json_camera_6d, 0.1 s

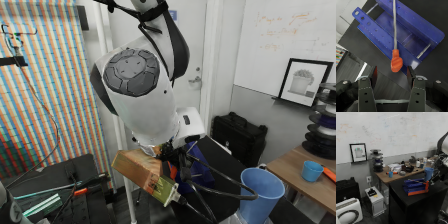R 11 144 476, 16 57 81, 83 37 -42, 50. Camera 446, -2 -91 -41
{"arm": {"position": [0.011, 0.144, 0.476], "rotation": [0.539, -0.736, 0.409, 0.827, 0.372, -0.421], "gripper": 0.050}}

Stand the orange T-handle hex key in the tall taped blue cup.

{"arm": {"position": [0.024, 0.145, 0.490], "rotation": [0.523, -0.754, 0.397, 0.835, 0.362, -0.414], "gripper": 0.049}}
